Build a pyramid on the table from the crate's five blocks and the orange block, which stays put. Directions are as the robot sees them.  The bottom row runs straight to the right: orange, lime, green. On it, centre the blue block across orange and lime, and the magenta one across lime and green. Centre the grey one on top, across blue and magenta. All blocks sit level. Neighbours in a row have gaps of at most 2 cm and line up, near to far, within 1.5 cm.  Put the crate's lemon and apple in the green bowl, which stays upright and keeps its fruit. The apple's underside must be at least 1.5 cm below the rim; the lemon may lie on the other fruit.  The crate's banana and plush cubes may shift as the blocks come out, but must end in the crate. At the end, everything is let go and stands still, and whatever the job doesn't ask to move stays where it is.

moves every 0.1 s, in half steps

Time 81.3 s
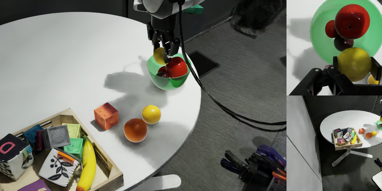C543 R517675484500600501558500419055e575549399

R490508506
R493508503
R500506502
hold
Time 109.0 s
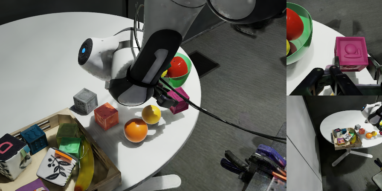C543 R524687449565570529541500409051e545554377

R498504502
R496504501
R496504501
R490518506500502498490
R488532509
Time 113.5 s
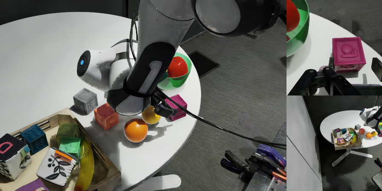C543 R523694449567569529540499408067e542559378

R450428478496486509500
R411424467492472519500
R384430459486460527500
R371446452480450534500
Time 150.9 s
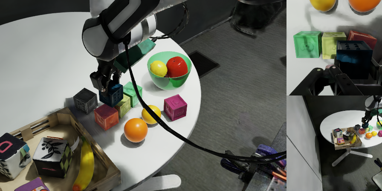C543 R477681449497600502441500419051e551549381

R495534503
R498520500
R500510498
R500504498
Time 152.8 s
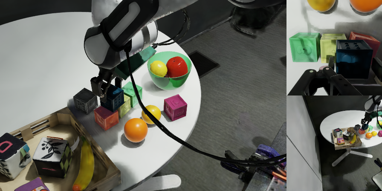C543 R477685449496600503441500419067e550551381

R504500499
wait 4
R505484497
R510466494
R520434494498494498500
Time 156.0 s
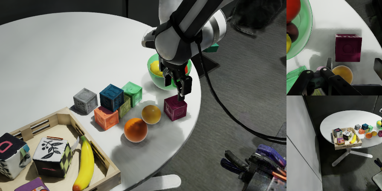C543 R525684451505600502547500412073e572537383

hold
hold
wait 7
R500514502
R498530508
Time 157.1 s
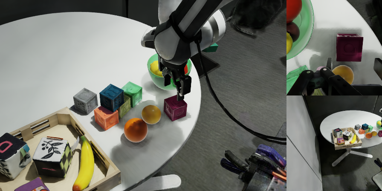C543 R525684451505600502547500412073e571537384

R498560508
R500586510
R499592512
R501588515
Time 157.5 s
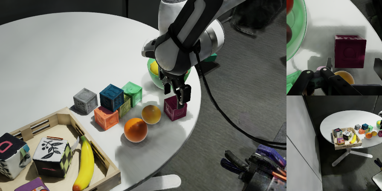C543 R525694450505600501548499412073e569542387

R500568516
R498552516
R499532512
R503518507
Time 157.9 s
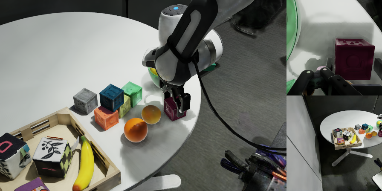C543 R525701450505600501548498412073e567546391

R503508505
R503504507
R503500507504502501460
R503496507504502501460
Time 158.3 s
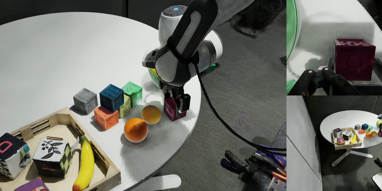C543 R525701451505600501548499412065e567547391

R503496505504502501460
R503496505502502500460
R505496503502502500460
R505496503502502500460
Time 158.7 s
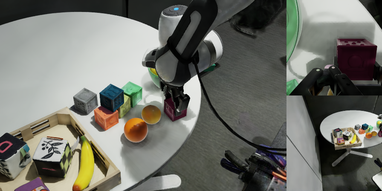C543 R525701451505600501548499412053e567547392

R505496503502502500460
R505496503
R506496501
R504498501
R502498498
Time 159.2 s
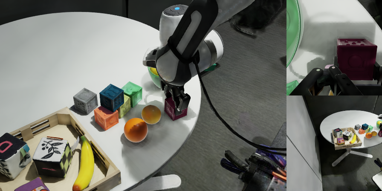C543 R526701452504600502548500412053e567547392

R503498497
R501498496
R501498496
hold
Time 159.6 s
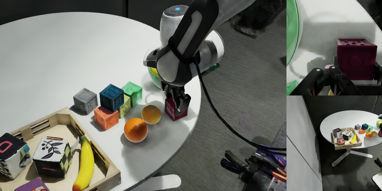C543 R526701451504600502547500412053e567546391

hold
hold
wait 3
R501486496
R504470491
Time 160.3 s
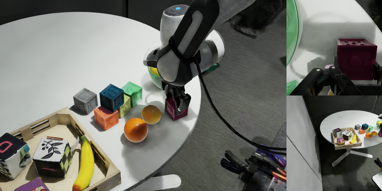C543 R526700451504600502547500412053e567545391

R495438495500496498490
R484410496500492498490
R456386502498480498490
R431372505497470497490
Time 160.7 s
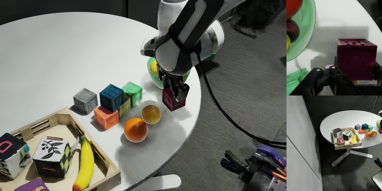C543 R522689452503600505551502414053e569540386

R405378513495460497490
R386390525495454497490
R369416534495450497490
R360438538495450497490
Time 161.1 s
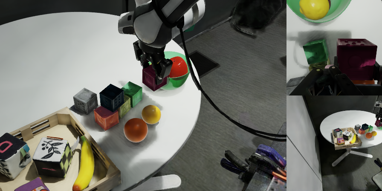C543 R506670455502600506567503426053e570537381

R366472537493458496490
R372502539493464496490
R404534534493474496490
R432554528493482496490
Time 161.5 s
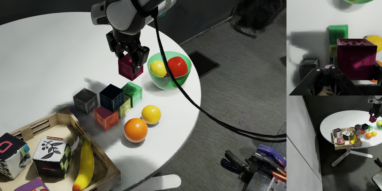C543 R490666458502600507578503437053e565541384

R461552520493488496490
R478538516493492496490
R485522511495494497490
R488512508495494497490
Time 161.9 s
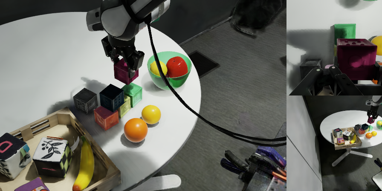C543 R487671460502600507579502439053e562545387

R490508506495494497490
R491508504495494497490
R489510504494496499490
R491510502
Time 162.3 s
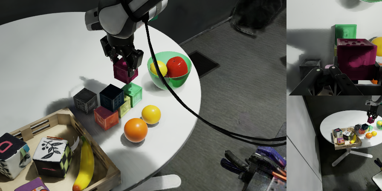C543 R487671461504600505580500441053e561547388

R492508500
R496504499
hold
R501496496
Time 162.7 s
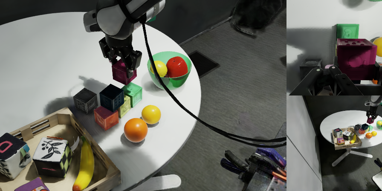C543 R486672461504600505581499441053e561548389

R501496496
R503496497
R503496497
R505496497
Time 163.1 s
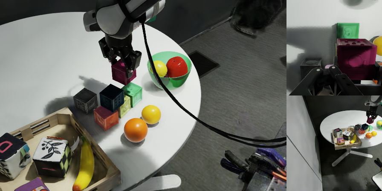C543 R485672461503600504581500441053e561548389

R505496497
R505496497
R505496497
R503496497
R503496497
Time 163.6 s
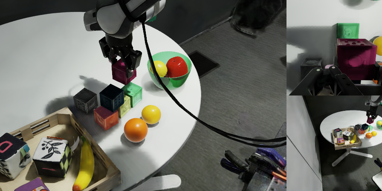C543 R486672461503600504580500441053e561548389

R503498497
R503498497
R505500497
R503500497
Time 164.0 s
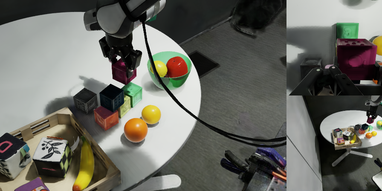C543 R486672461503600504581500441053e561548389

hold
hold
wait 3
R492518508
R484536515
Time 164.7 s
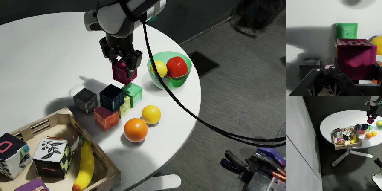C543 R486672460504600504581499441053e561548389

R482560514
R480580514
R478584516
R478580517
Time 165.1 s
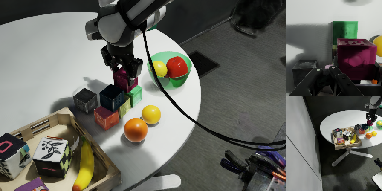C543 R487680459504600501581497441053e560551391

R480564516506500501490
R484548517506500501490
R488532516508500502490
R491522512508500502490
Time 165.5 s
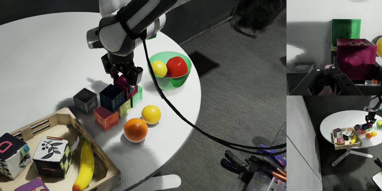C543 R486685458504600500581497441053e558554392

R493518513508500502490
R493516513508500500490
R493516513508500500490
R493514515508500500490
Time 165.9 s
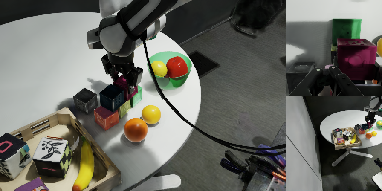C543 R486686458503600501581498441053e558554392

R493514515508500500516
R493514515508500500516
R495514513506500499516
R496512509504502499510
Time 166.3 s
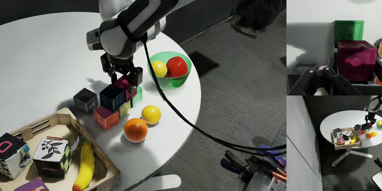C543 R486687459503600503581499441068e558554392

R497510505
R497504505
R497500505
R497498505
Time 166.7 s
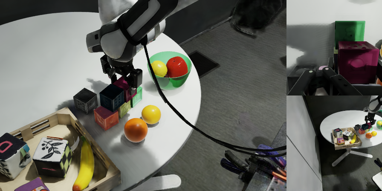C543 R486688459504600504580500441068e557555392

R497498503
hold
hold
hold
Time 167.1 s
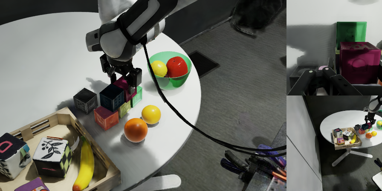C543 R485688460503600504580500441068e557555392

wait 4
R505482495
R508468492
R506436491
R505404489
R484396488498524500500
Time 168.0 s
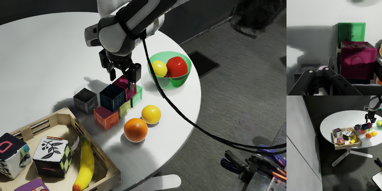C543 R485682461504600505580500440068e557553391

R466398486498546502500
R444428485495574503500
R429458486493590505500
R426488491493600505505
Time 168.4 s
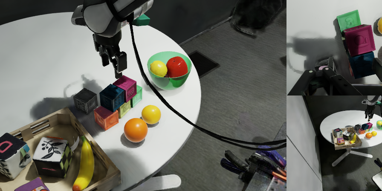C543 R477670460503600504553501415069e556551387

R425508495495606505505
R426524500495608503505
R428532502495610503500
R429540504495608505500
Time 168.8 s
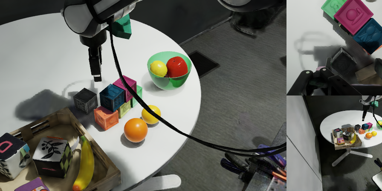C543 R467672459503600501501501400075e549558386

R429544504497608505500
R437550506497598503500
R443554506497588503500
R458552505497562503500
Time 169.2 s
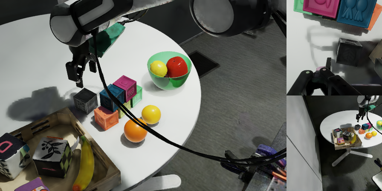C543 R458679459501600501454501411075e542567386

R472548506498544502500
R484532507498524502500
R492516506498514502500
R497504505497508503500
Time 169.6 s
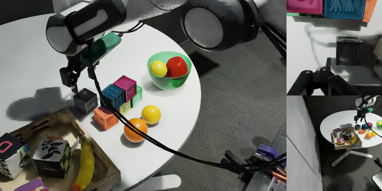C543 R455684459501600501443502418075e540573386

R497498503495504503500
hold
hold
hold
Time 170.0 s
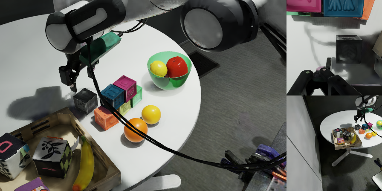C543 R455684460500600500441500419075e540573387

R504502499
R502502498
hold
hold
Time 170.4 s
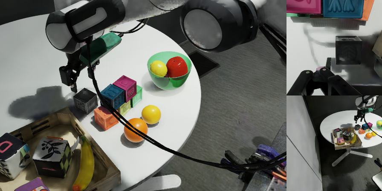C543 R455684459500600499441500419075e540573387

hold
hold
R492516508
R484532515
